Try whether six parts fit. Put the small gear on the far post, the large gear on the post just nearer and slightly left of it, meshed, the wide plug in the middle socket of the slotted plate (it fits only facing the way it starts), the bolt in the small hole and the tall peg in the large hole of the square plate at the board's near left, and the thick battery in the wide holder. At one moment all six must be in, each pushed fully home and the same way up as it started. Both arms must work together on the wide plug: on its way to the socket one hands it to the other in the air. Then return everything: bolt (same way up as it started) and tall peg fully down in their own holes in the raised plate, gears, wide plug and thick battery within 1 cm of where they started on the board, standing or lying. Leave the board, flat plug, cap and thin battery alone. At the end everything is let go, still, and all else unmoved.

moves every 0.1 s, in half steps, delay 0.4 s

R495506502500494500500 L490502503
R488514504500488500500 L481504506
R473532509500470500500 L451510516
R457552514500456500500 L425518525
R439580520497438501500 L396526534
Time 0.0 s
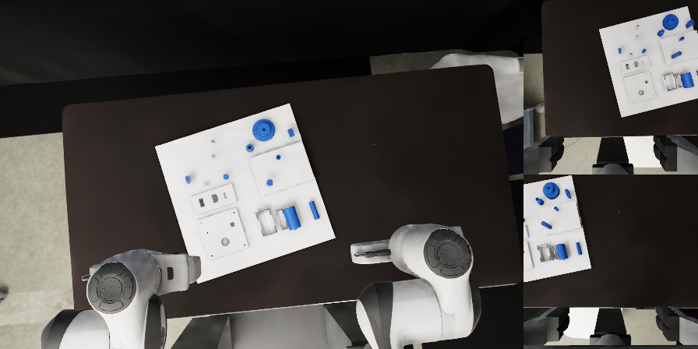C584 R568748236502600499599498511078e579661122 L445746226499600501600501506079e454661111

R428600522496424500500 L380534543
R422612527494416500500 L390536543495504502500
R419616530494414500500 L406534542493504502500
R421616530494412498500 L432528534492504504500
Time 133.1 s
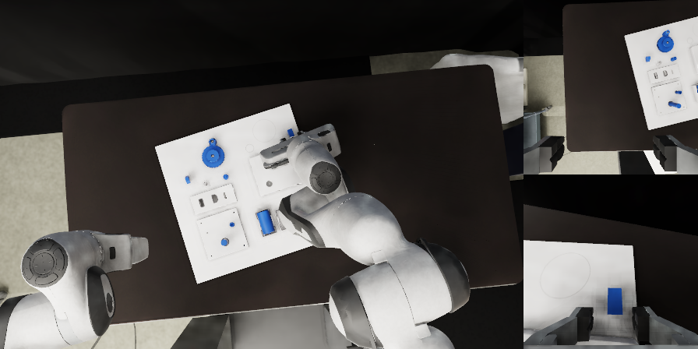C584 R520817305481587546593500537035e553693219 L418752235498600501600501506078e451656128

R504488501500502500488 L536530541494482493480
R502476501 L557546566492474488500
R502456501 L585572600487462482508
R501436498 L600592627484454479500
R488410481499496497500 L608606647482448479500
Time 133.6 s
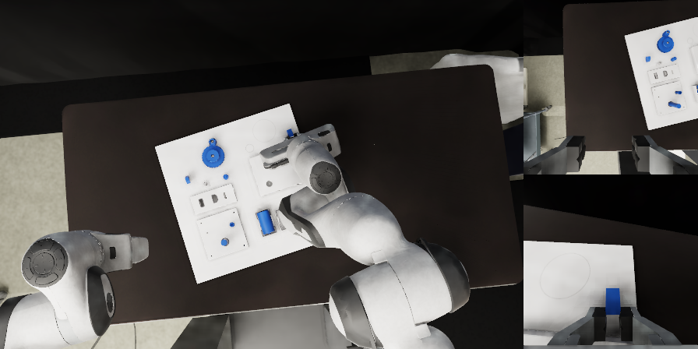C584 R520817305481587546593500537011e553693219 L418752235498600501600501508038e451656129

R473394462498492495500 L609616655480446478500
R448410427493468485500 L608618657481444476500
R427430398490446475500 L606616657481444476500
R413454378488430468500 L607614655483444477500
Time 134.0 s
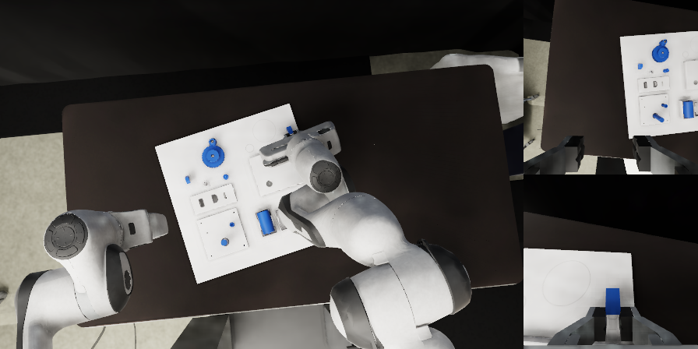C584 R519815307481586547593500537011e553692219 L428757242505600498598496522042e450655138

R409470372491426467500 L607610655483442477500
R426478387492434469500 L609606649483440477500
R442482404495444473500 L609604643481436476500
R468484426496458477500 L616590613484446479500
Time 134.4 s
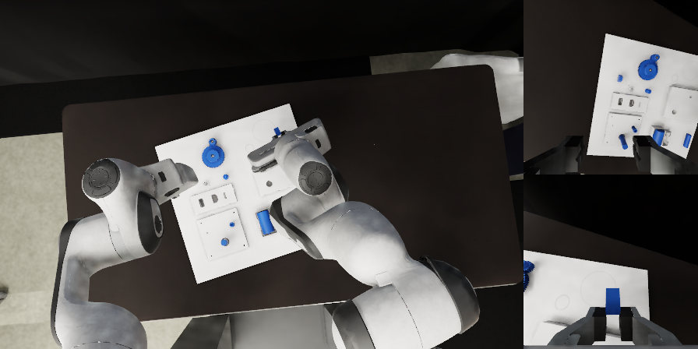C584 R509803302479587545586496550011e552684212 L447773263519598491586488549042e449659168

R485484443496468482500 L623578584489458483500
R499484457497476484500 L613554542493472489500
R506482466499480487500 L600532512498482495500
R512482473498486489500 L573514497500488496500
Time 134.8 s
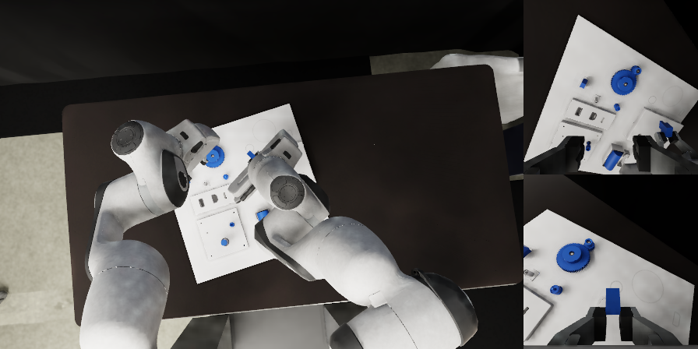C584 R494801288477591535567488574011e550680207 L463786281532594489567485572042e451669188

R516482474499488491500 L550506493501490496500
R517482477498490493500 L529506491501490498500
R517484477498492493500 L517506489501490498500
R517484477498492493500 L510506491503490499500
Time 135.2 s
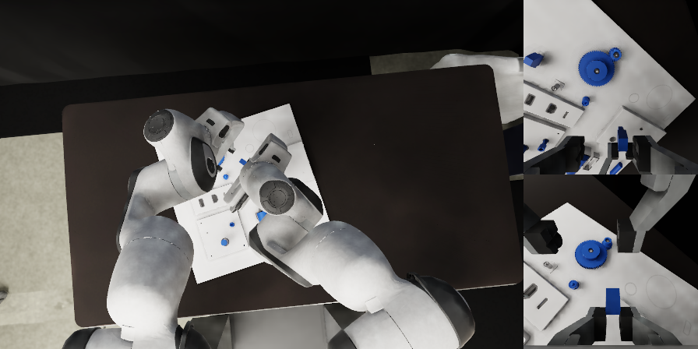C584 R490801284478592533559486580011e549679206 L479793287538592489558486580042e455675197

R517484477498492493500 L507506492503490499500
R517484478498494493500 L507504492503492499500
R514486486 L507502492501492498500
R511490493 L507502494501492498500
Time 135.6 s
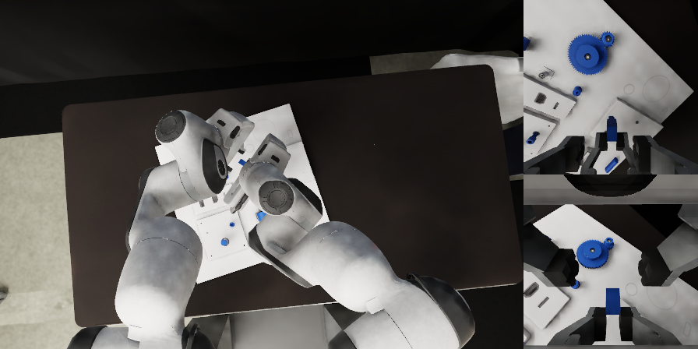C584 R490801284478592533558485580011e549678205 L484793286538592489558486580042e456675197

R504498500 L507502494501492498500
R501504503 L505502493503492499500
R497508503 L504500495
R494508504 L501498496
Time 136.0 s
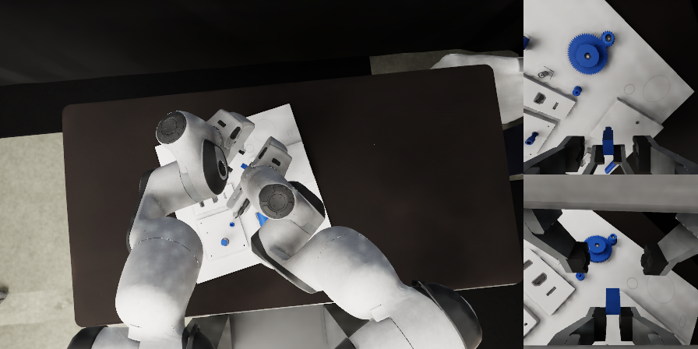C584 R492799281480593531555484582011e550676203 L484794286538592489558485580042e456675197

R494506504
R494506504
R496506505
R496506505
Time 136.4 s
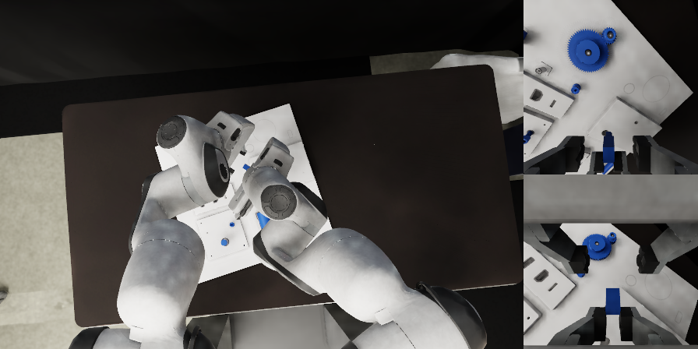C584 R493798281480593531555484582011e551675202 L485794285539592491555484582042e457675197

R496506505
R496506505
R496504505
R495502507
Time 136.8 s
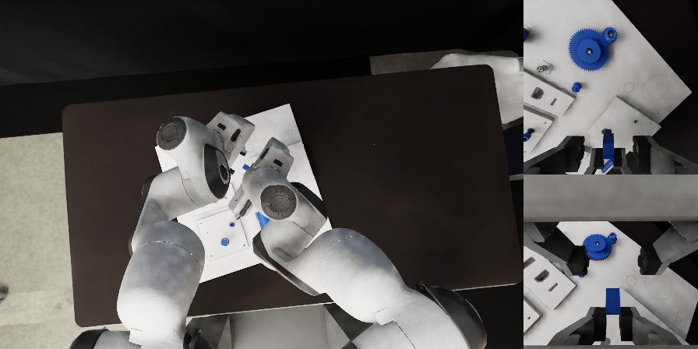C584 R493798281480593531554484582011e551675202 L485793285539592492554484582042e457674196

R495500507
R496500505
R497500503
hold
hold
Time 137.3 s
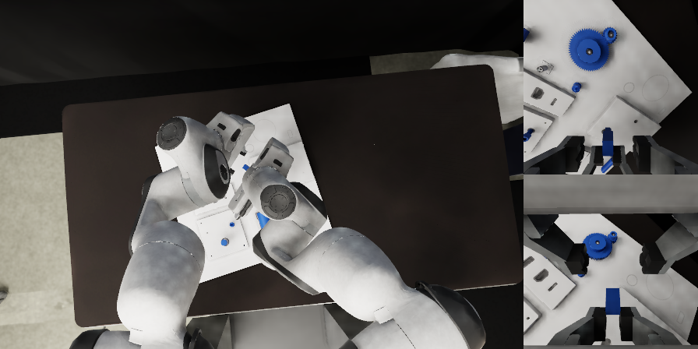C584 R493799281480593531554484582011e551676203 L485793285539592492554484582042e457674196

hold
hold
hold
L507514498
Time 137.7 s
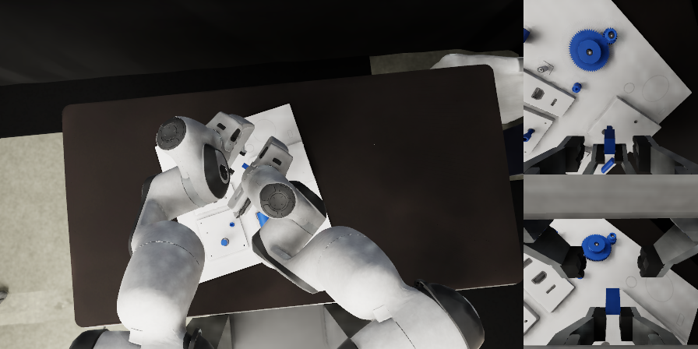C584 R492799281480593531555484582011e551676203 L485793285539592492554484583042e457674196

L514524497501500503500
L519534494
L524540494
L523536496
L520530499
L513520500
L510512502
L508506503
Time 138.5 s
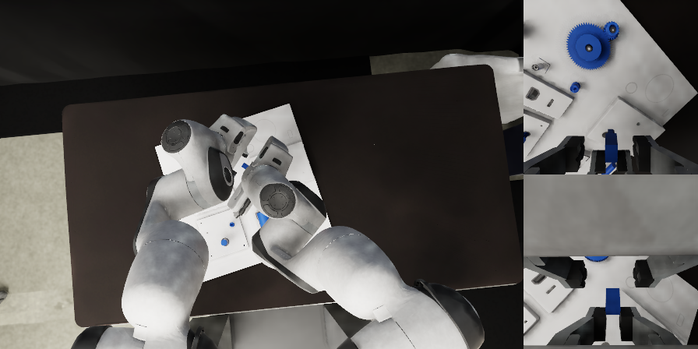C584 R492799282480593531555484582011e551676203 L486797284538592492554484583042e458675197

L507504505
L508504503
L508504503
L506504502
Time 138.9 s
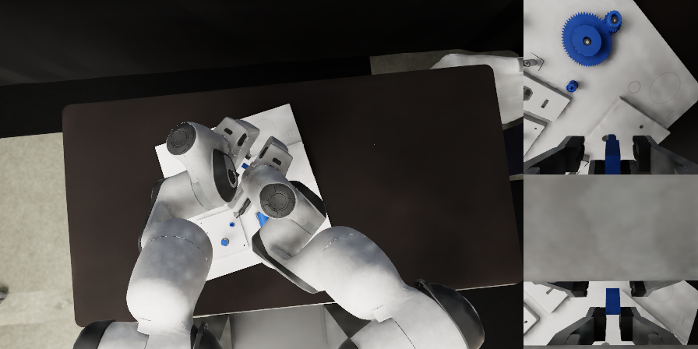C584 R492799282480593531555484582011e551676203 L488800284538592492554485583042e458676198

L503504503
L501502503
hold
hold
hold
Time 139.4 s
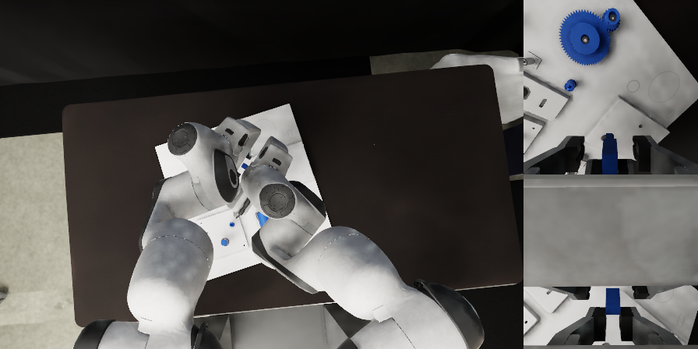C584 R492799281480593531555484582011e551676203 L488800284538592492554484582042e458677198

hold
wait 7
L500502500500500500466
L500502500500500500466
L500500500500500500482
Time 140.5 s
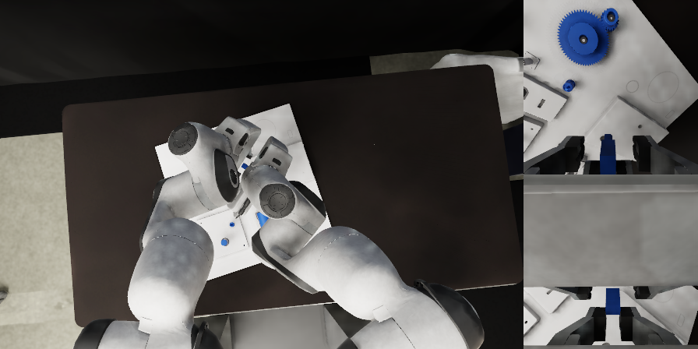C584 R492799281480593531555484582011e551676203 L488800284538592493554484582042e458677198

hold
hold
hold
hold
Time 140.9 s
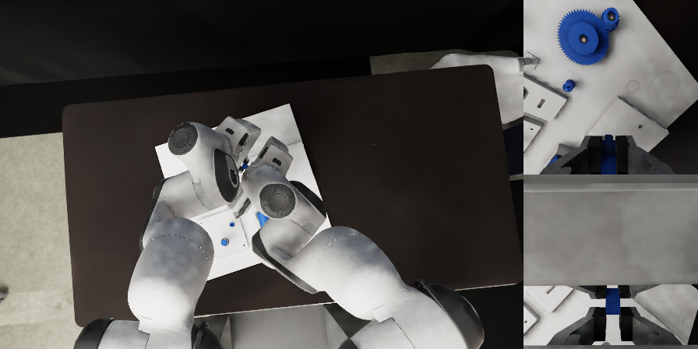C584 R492799281480593531555484582011e551676203 L489800284538592493554484582011e458677199

hold
hold
hold
R500500500500500500519
R500500500500500500519
R500500500500500500512
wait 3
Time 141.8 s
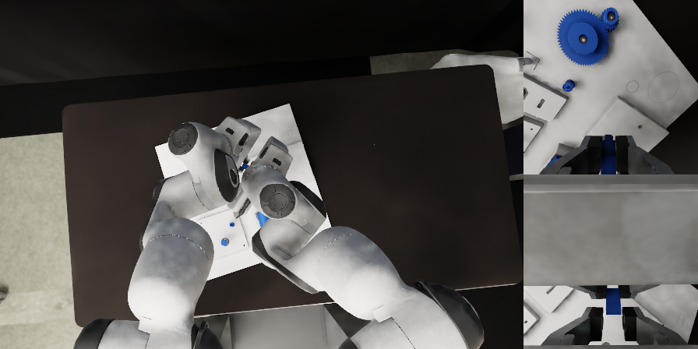C584 R492799281480593531555484582024e551676203 L488800284538592493554484582011e458677199

hold
hold
R504486495
R505474491
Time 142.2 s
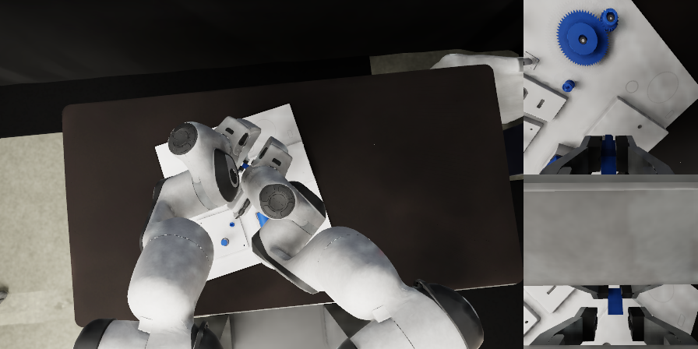C584 R492799281480593531555484582028e551676203 L489800284538592493554484582011e458677199

R521456478500494496540
R538440465499488491540
R556452457493466478535 L493502491499506502500
R570468455487446465513 L487504484499512504500
R581490455484430458500 L466508464497530509500
R584506458481422459500 L448514445496546516500
R581516460477420464500 L423518420494564521500
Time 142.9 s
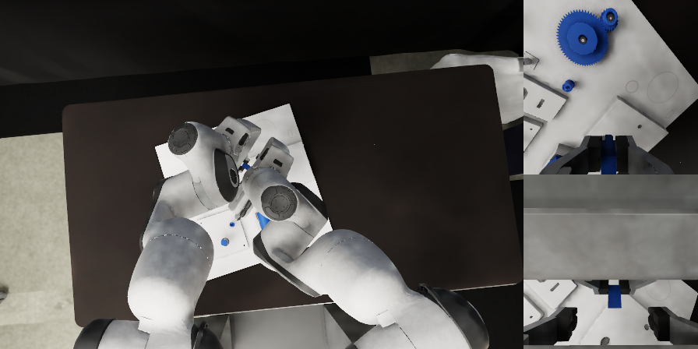C584 R493797281480593532554484583064e552675202 L489800284538592493554484582011e458677199

R577520460474420471500 L408516404495576526500
R564514464476430478500 L405510399494580528500
R552510468478440485500 L410502398495580526500
R537506475482456491500 L430508419497562520500
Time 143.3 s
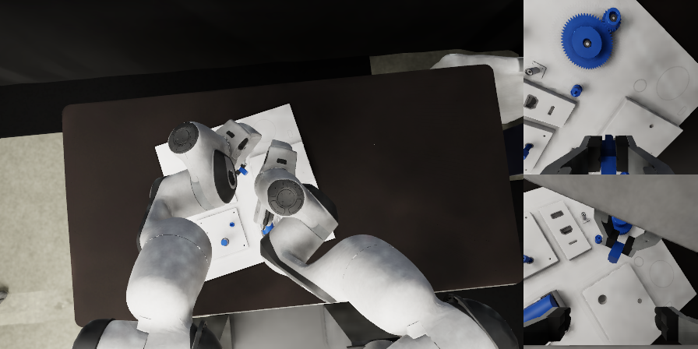C584 R503795275489597521524482596076e560670199 L486801282535593489563486577011e458677199

R525502479485466494500 L447518436498544516500
R514500484488478498500 L468524460500526511500
R509498488490484498500 L480528478501516509500
R505496491492490499500 L488524491502512507500
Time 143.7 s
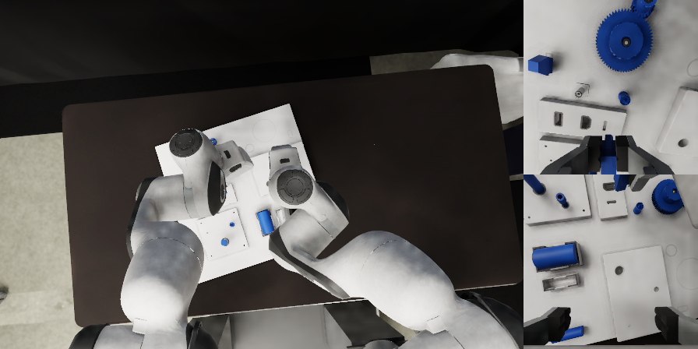C584 R514800270498600506483493598076e565669200 L472807270515596475589498545011e457676198

R505496493494492500500 L491522497502508507500
R502496494494494500500 L490516498502508505500
R502496494494496500500 L490510498502508505500
R502496494494496500500 L489504500502506505500
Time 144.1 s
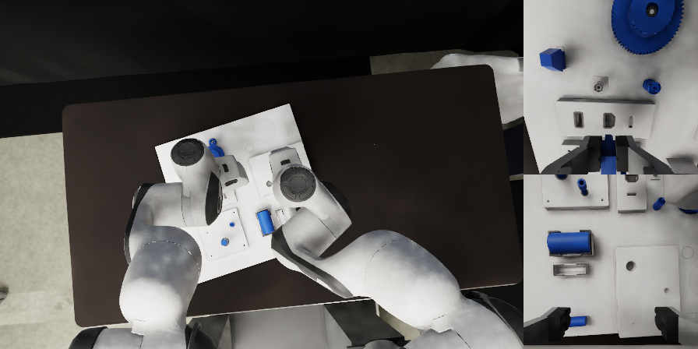C584 R516800268500600503473497596076e567669200 L468811264509596473594501534011e457675197

R503494497 L489502500500506504500
R502494501 L490502498500506506500
R501496503 L490502498500506506500
R499496504 L492502499500506504500
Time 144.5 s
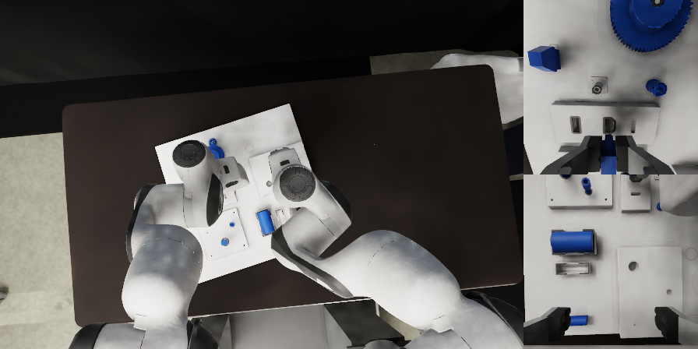C584 R516800268500600502471499596076e567669200 L468813264508596473594501533011e457676198

R499496504 L496502499
R497496503
R499496504
hold
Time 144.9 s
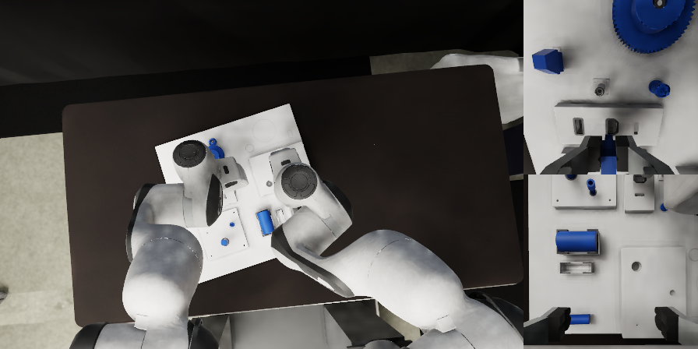C584 R517800267500600500470500595076e568669200 L467813264507596473595502531011e457676198

hold
hold
hold
hold
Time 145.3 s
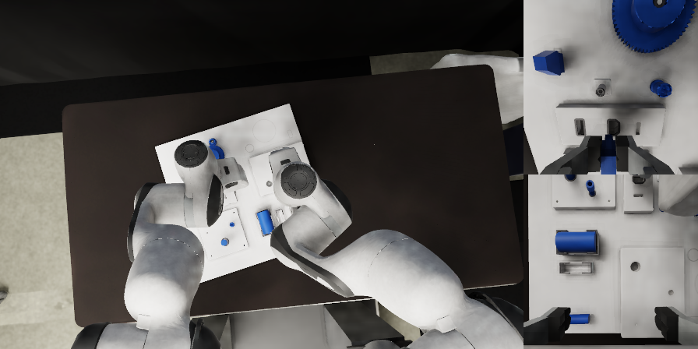C584 R517800267500600500470500595076e568669200 L467813264505596473595503530011e458677198

L501502503502500501500
L502506507504500501500
L502506507
L502508505
L503506503
L503504503
L502502505
L502500505
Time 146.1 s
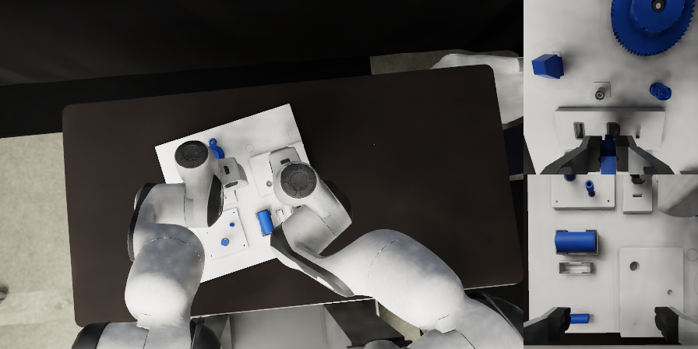C584 R517800268500600500470500595076e568669200 L467814265505597474596503529011e458677199

L502500507
L502502507
L500502506
L500502504
L500504504
L500502504
L500502504
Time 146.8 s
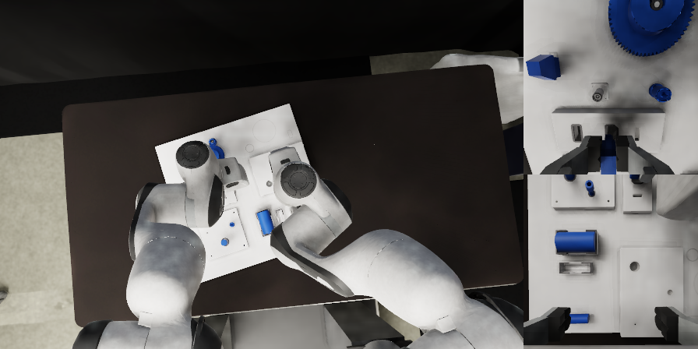C584 R517800268500600500470500595076e568669200 L467815265505597475596503529011e458677199

L500502504
hold
L502502501
hold
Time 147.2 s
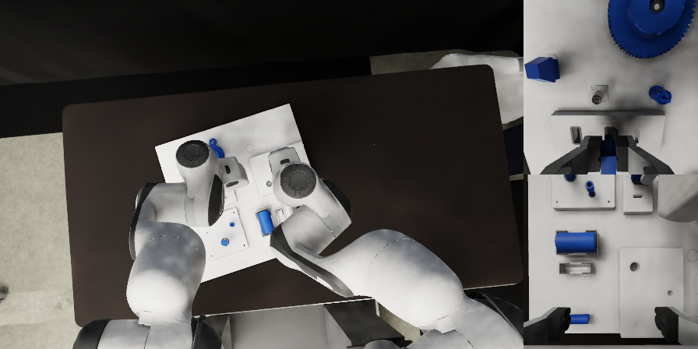C584 R517800268500600500470500595076e568669200 L467815266505597475596503529011e458678199

L502502501
hold
hold
L500502500
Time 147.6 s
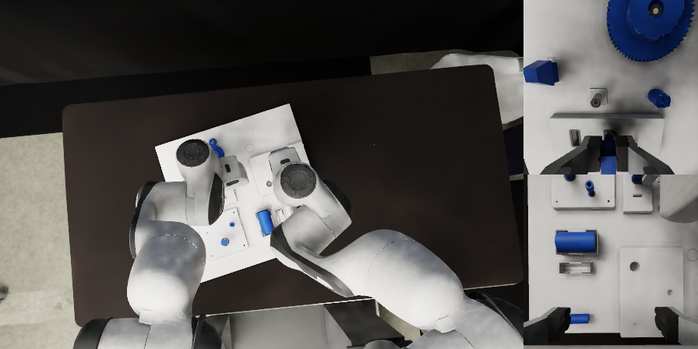C584 R517800268500600500470500595076e568669200 L467815266505597475596503529011e458678200

L500502500
L500504500
L499504502
L501504503
L501506503
L501506503
L501504503
L501502503
hold
L501498503
L502500501503500499500
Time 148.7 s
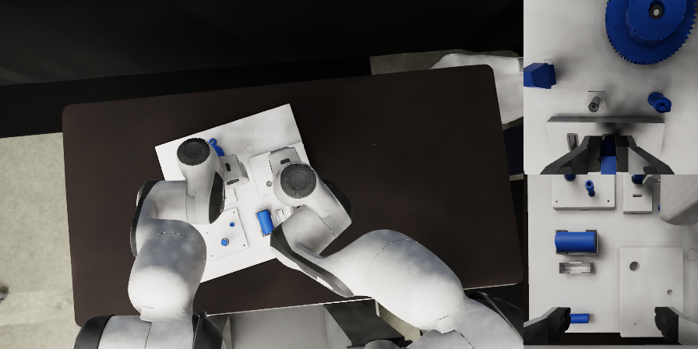C584 R517800268500600500470500595076e568669200 L468816267505597475595503530011e458679201

hold
L500502500505500498500
L500502500507500498500
L500504500507500498500
L500504500507500498500
L501504498510500497500
L501504498510500497500
L501504498510500497500
